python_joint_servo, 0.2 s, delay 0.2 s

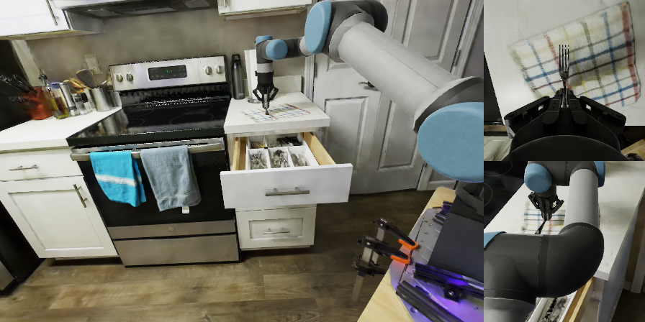R joints -205 -24 32 -98 -90 19, 853 -243 51, 0 0 -100, -69 -73 0, 8. Camera 55 609 333, 69 -57 -45, -67 -74 -8
arm.servo_j([-3.573, -0.419, 0.557, -1.710, -1.565, 0.327])
arm.gripper.move(0.008)

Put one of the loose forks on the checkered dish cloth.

arm.servo_j([-3.572, -0.401, 0.574, -1.743, -1.574, 0.319])
arm.gripper.move(0.028)
